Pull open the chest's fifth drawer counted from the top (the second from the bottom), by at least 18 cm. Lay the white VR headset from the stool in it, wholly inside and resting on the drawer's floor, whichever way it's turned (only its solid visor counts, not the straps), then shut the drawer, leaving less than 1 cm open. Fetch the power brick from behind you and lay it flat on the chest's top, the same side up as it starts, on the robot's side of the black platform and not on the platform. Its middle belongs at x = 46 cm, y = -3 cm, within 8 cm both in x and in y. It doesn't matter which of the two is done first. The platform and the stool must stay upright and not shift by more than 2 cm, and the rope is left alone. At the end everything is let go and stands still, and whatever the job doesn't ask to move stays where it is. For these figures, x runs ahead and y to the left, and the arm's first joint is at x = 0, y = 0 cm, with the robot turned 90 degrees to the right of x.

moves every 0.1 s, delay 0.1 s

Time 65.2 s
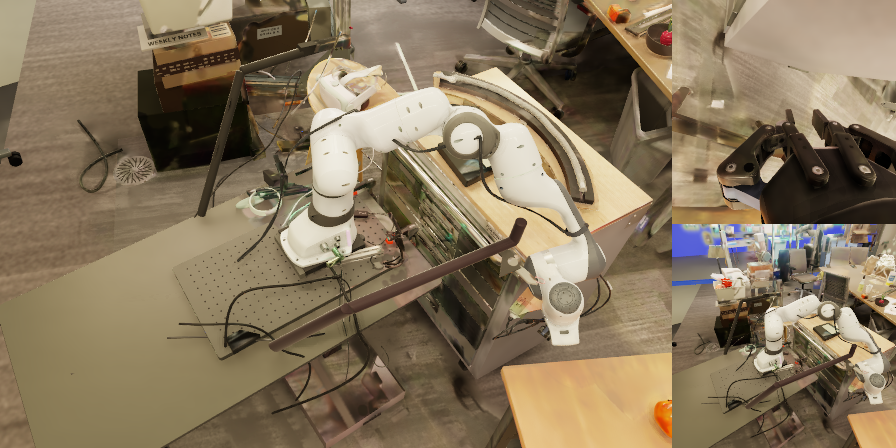C552 R652863446527592529569460561032e576731501

R478527481496506500500
R473526481495505499500
R467527479494505499500
R472522484495504498500
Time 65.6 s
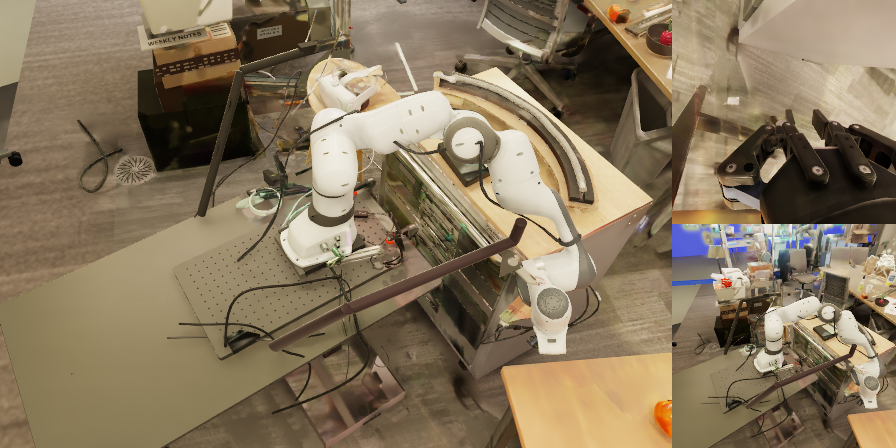C552 R645869439527594522573465558032e577734500

R468521487495503498500
R464519489494503498500
R458519489492503498500
R464516494494502498500
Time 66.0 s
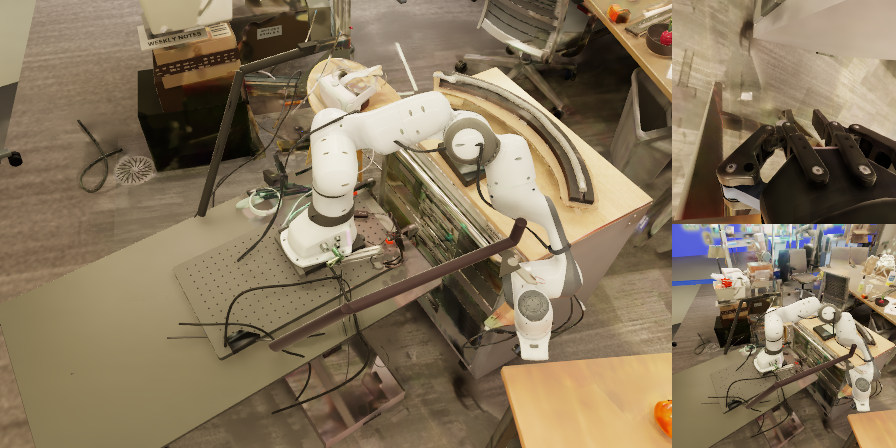C552 R636874434527595515576469557032e577734500

R463517497494501499500e499495498
R462518498494500499500
R458520498494500498500
R466515500496500498500
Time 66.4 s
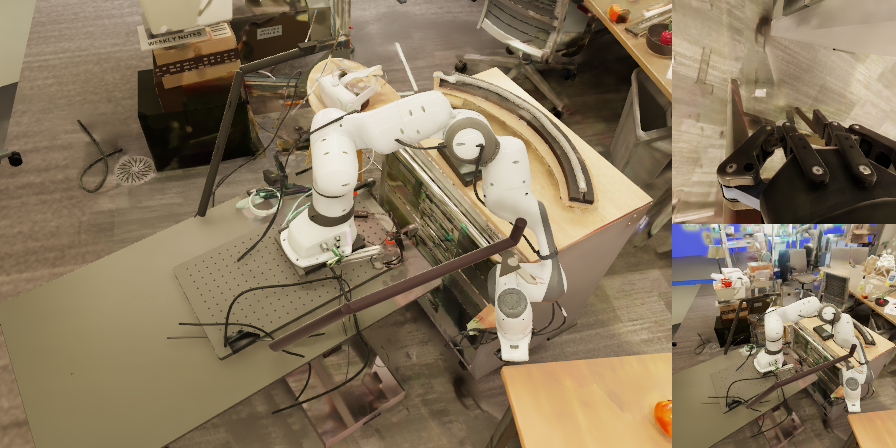C552 R625880431526596507578475557032e577735501

R464517500496500498500
R464520500496499498500
R460524500495499498500
R467522500496499498500
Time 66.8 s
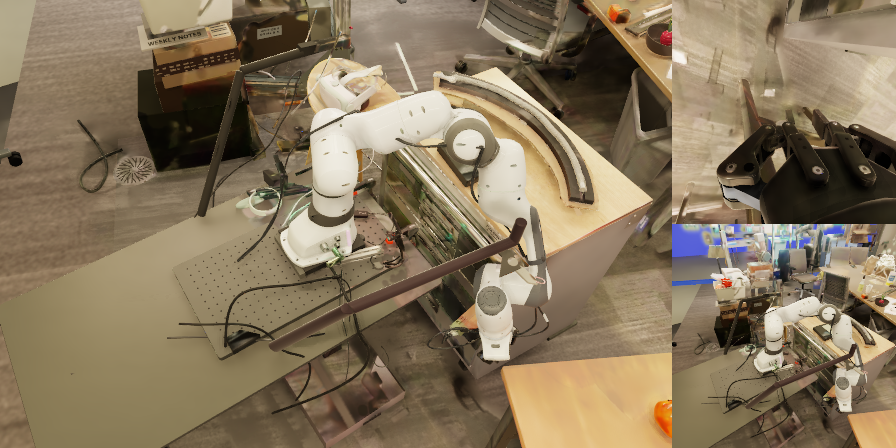C552 R615884432526596502578478558032e577735502

R466526501496498499500
R466529502496497499500
R462533503496496499500
R468528502497497499500
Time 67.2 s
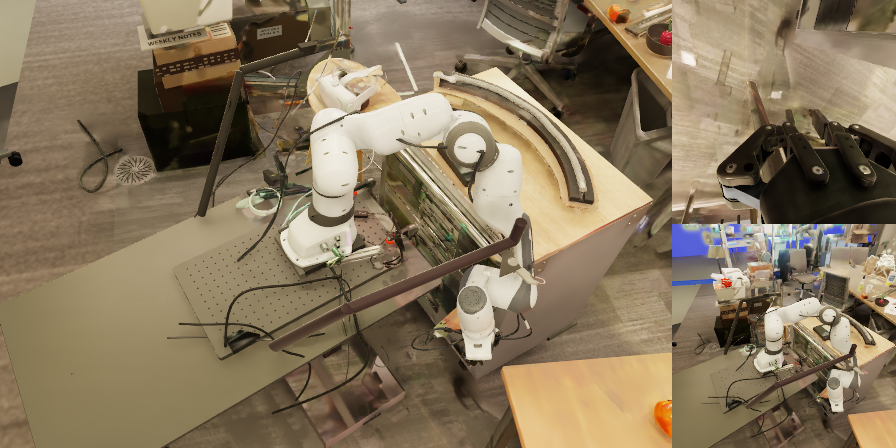C552 R605890433526597499578480560032e578738502

R467531503497496499500
R468532504497495498500
R466536505498494497500
R472531504499495497500
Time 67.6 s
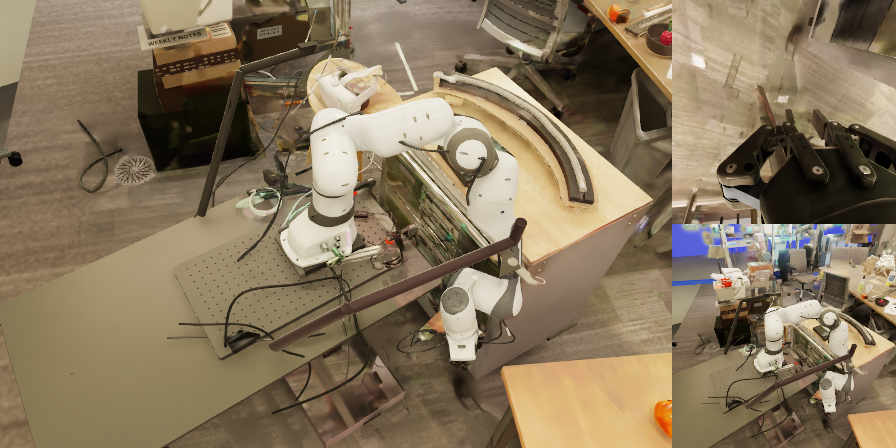C552 R595897434525597497576482563032e578743502

R472533503500493497500
R472536502500492496500
R470540502500491496500
R475534500500492496500
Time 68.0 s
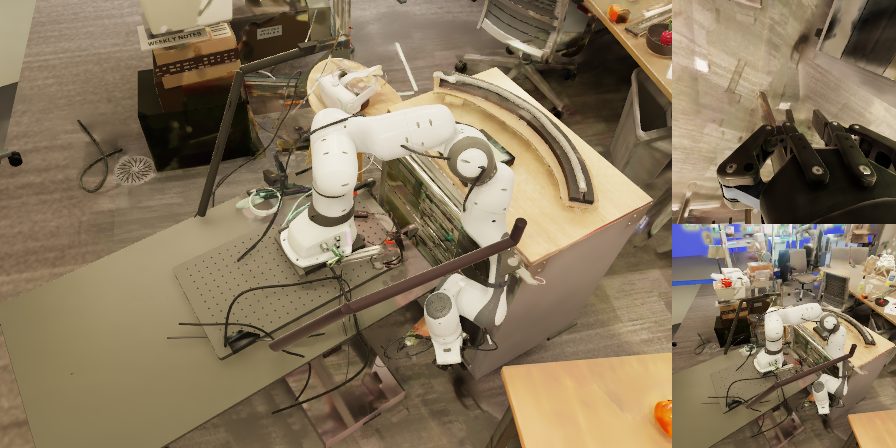C552 R587906436526597498572482567032e579749502

R477538500501491496500
R480542499503490495500
R481547499504489495500
R484542498503492495500
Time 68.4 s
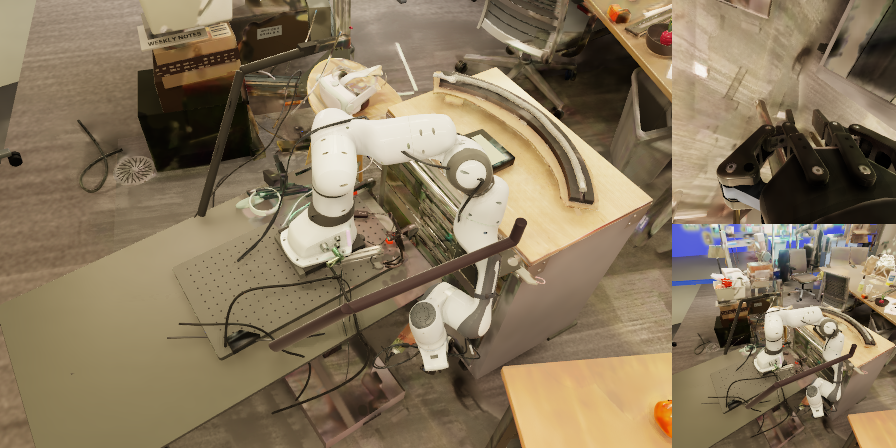C552 R579914438527596503565480573032e579757499

R485544504506492495500e491533463
R487545511509492495500e488532459
R488548517512491495500
R491538511509493495500
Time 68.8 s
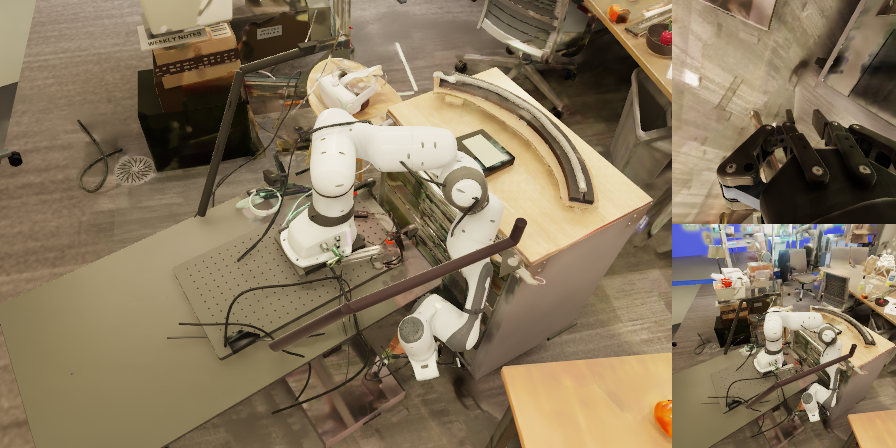C552 R573925441528595511560474576032e577766493

R491535518511494495500
R492532528514494496500e485522463
R492531535516494496500e483521463
R494527540518495495500
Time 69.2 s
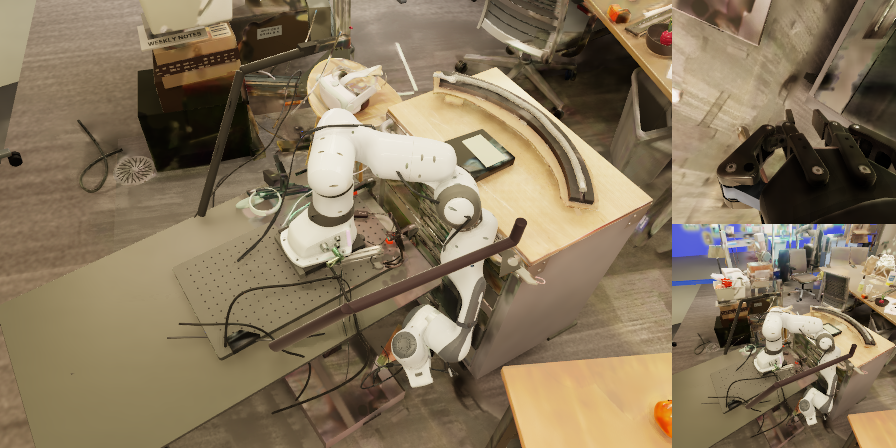C552 R570933447528593524554464576032e574772486

R496523541518497494500
R495520543519497495500
R495517547519498495500e483518472
R496514550519498496500e483517472
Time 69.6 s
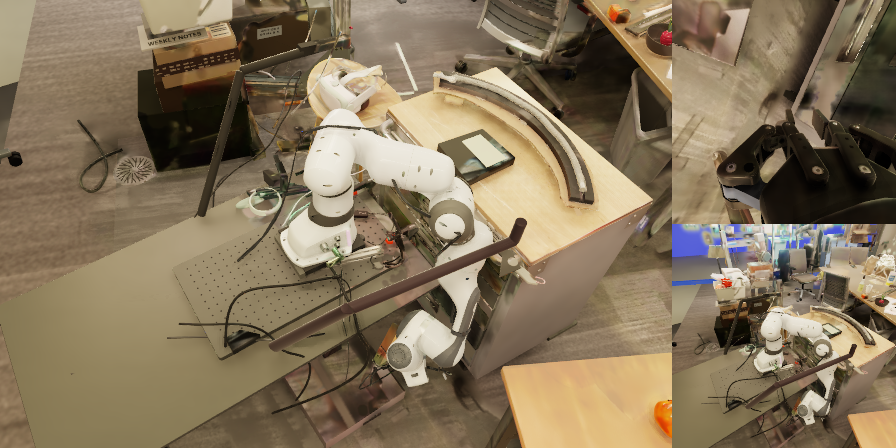C552 R568937460530586541549449571032e571776479

R499511551519499495500
R501508537514501495500
R502506536514501495500
R501504540514501496500e487512482
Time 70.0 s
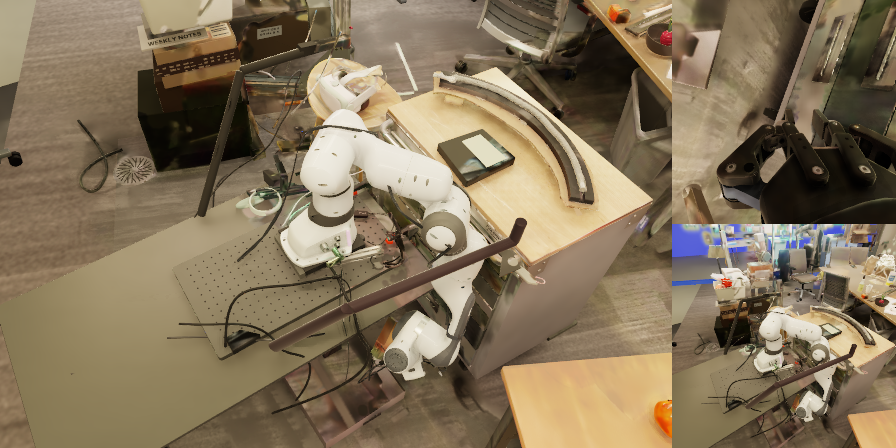C552 R567939473530578555545438564032e568778475

R502502548516500496500e486513482
R503502539513501496500
R504499538513502496500
R505497539513502496500
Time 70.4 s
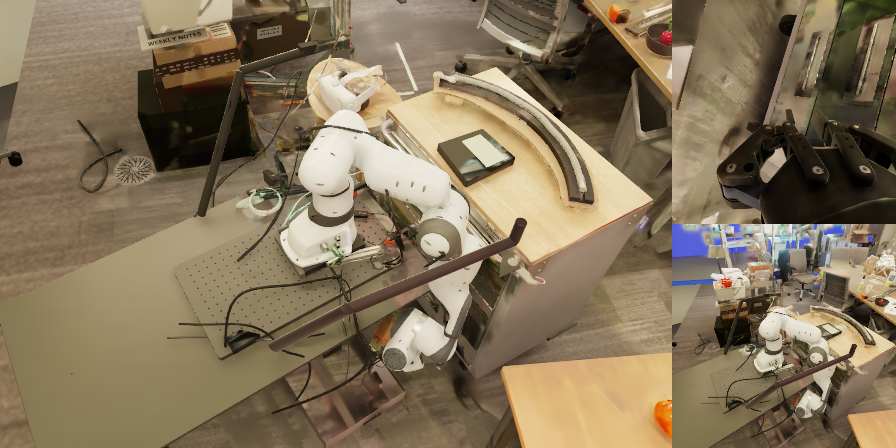C552 R567939486530570565543430557032e566780473

R505495546515502495500
R505497538512502496500e489510487
R506494539512501496500e490509488
R509491539513501496500
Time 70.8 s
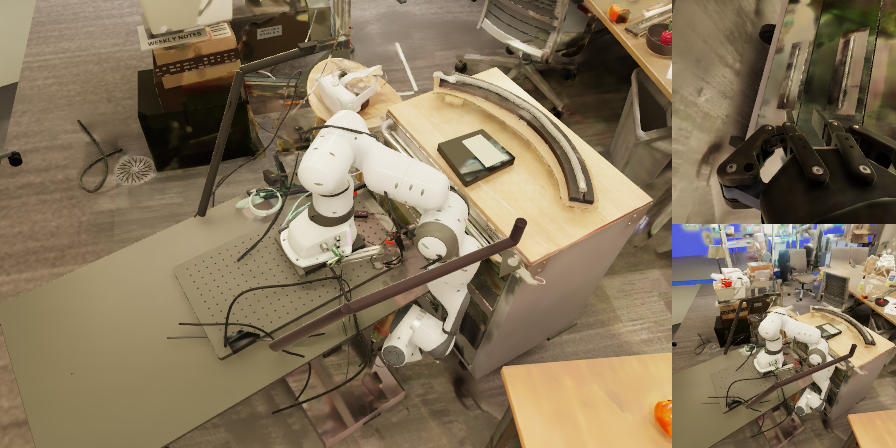C552 R568937498531562572540423549032e566781472

R511489540513501497500
R510490534511501497500
R512493531509502498500
R513495527507502498500
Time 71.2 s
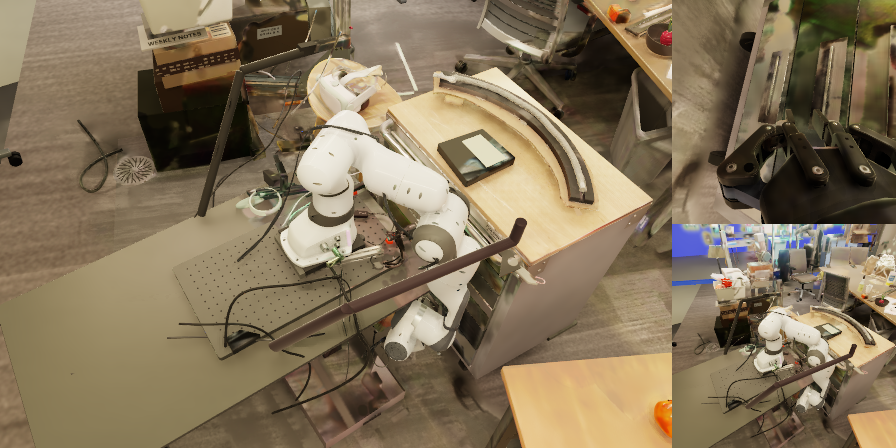C552 R571933508531554578538417542032e565781472

R513496524506502498500e495505495
R511496522506502498500e495505495
R511497518505502498500
R510499513504503499500
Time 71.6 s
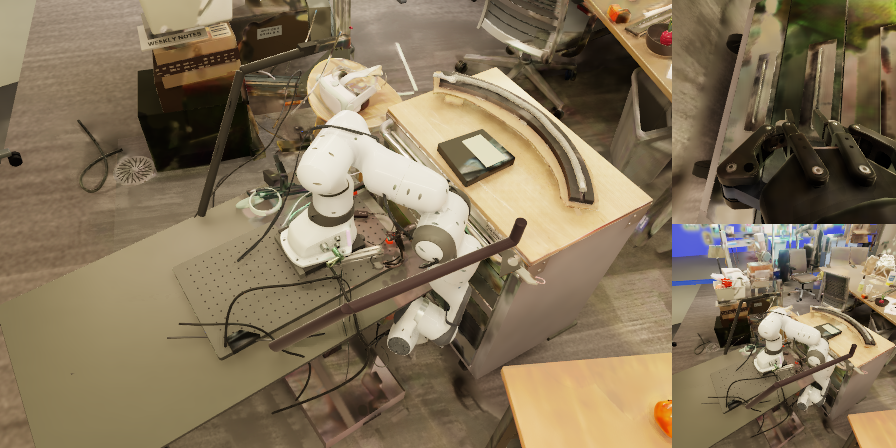C552 R574932515531550581536415538032e565781472

R509500510503503499500
R509500508503503499500
R508501508503503499500
R509501509502502499500
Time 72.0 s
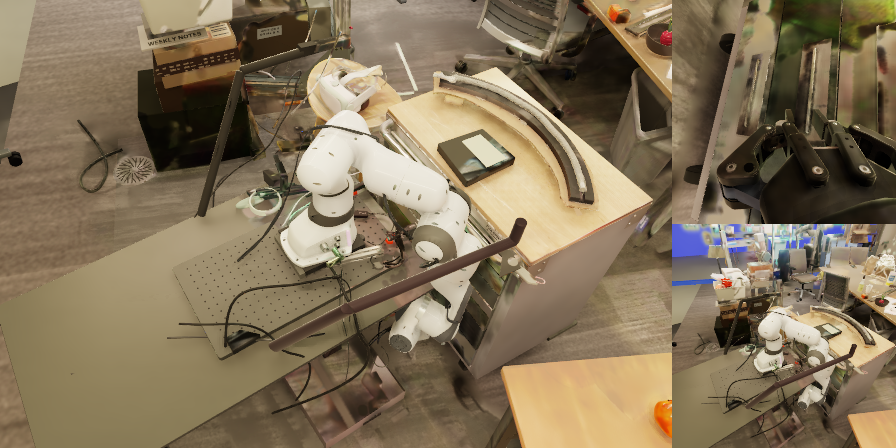C552 R575931518532548582536414537032e566781473

R507501507502502499500
R506502505
R504502503
R503503502
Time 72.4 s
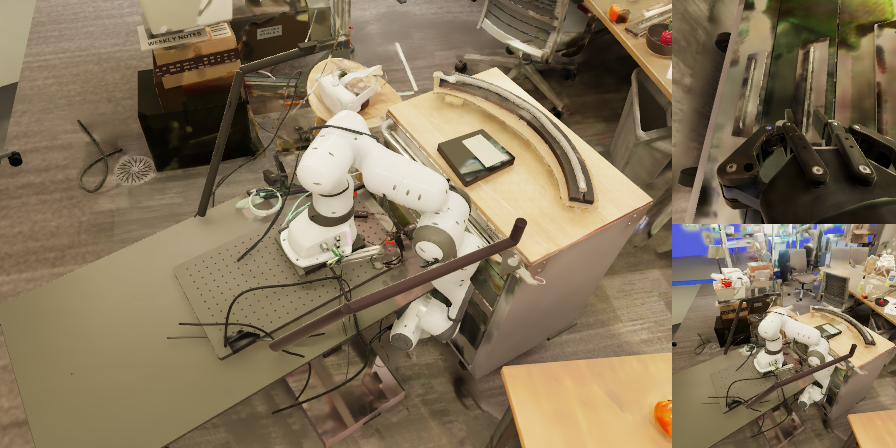C552 R577930520532547582535413536032e566782473

R503503502
R503503502
R503503501
R502503500
R500503500
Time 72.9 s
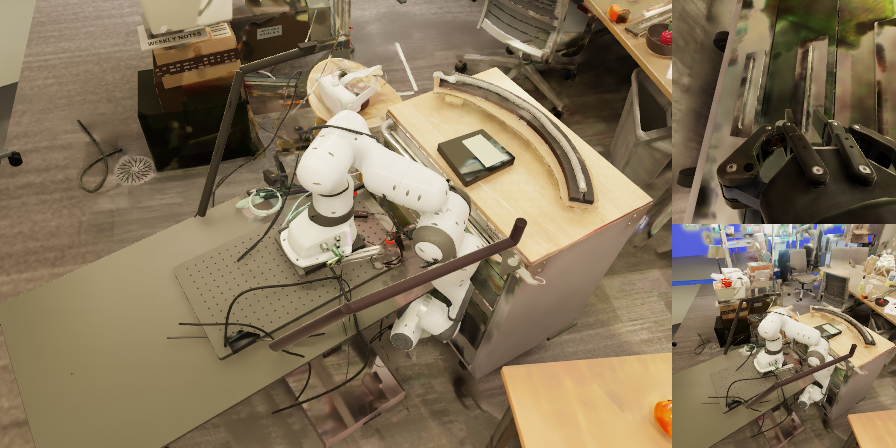C552 R577930520533547582535413535032e565782473

R500502500
hold
hold
hold
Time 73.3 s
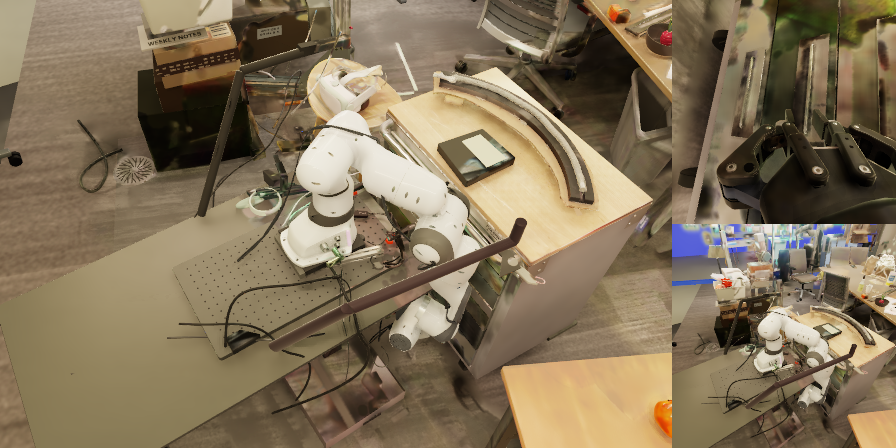C552 R577931520534546582536413534032e565783472

R507500508
R514502515
R519503519
R520505519
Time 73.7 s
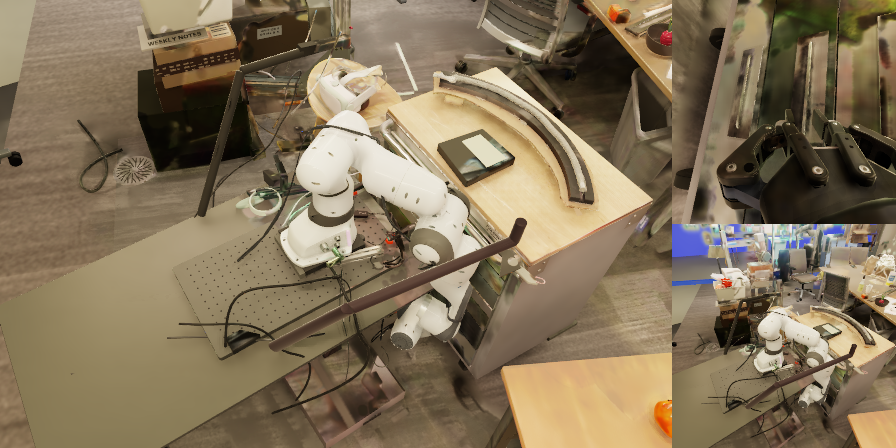C552 R580931522535546582535413534032e565783472

R513505513
R510507510
R508509507
R506512505
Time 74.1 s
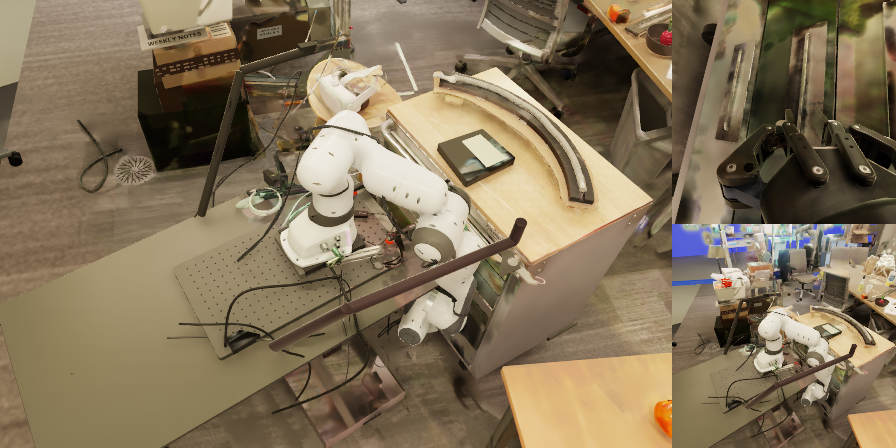C552 R585931526534545582535413534032e565784474

R504514503
R505515503
R505513503
R506507504500501500489
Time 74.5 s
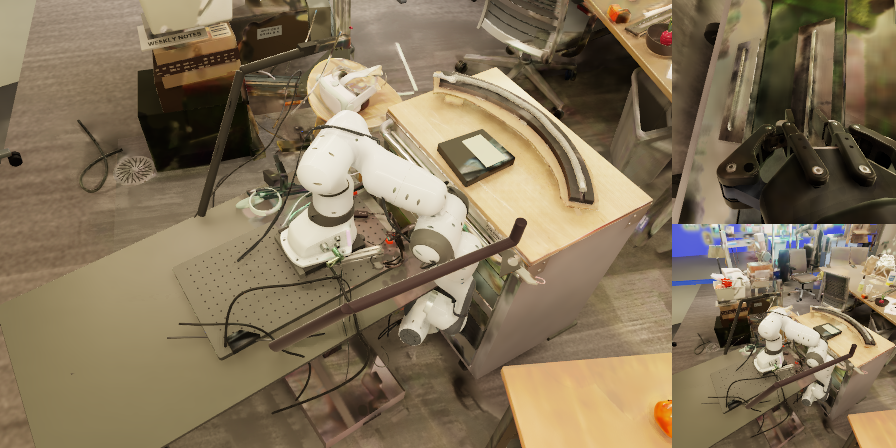C552 R585934526534546582535413534032e565786475

R507502504500501500489
R507500504499501501483
R506501504498500501491
R506502504497500501481
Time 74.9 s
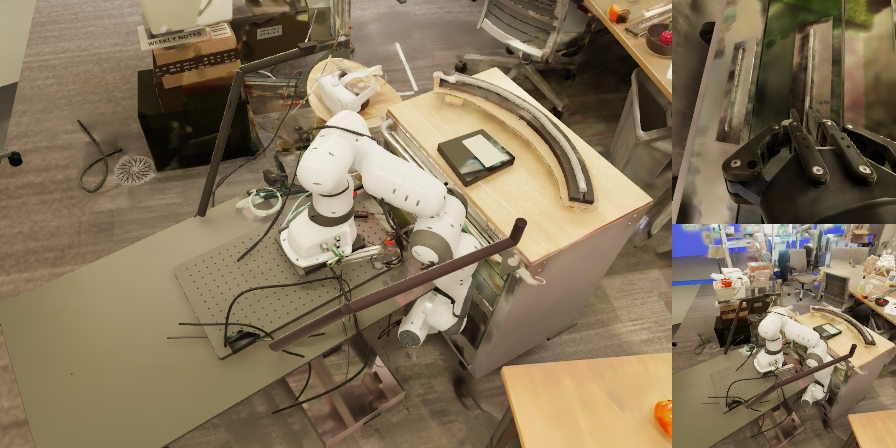C552 R585933527535544583534412532016e564787475

R505505502496500502489
R504506502496500502491
R504507502496500502493
R504507502496500501493
